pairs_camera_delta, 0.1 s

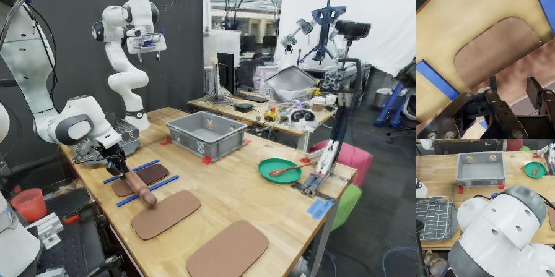R -349 146 853, 23 83 52, -9 -51 86, 41. Camera 546, -5 -90 -43

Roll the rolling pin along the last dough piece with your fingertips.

position x=+18 y=+9 z=+20 rotation rx=-1.2 ry=-0.4 rz=-0.9 grip=+1
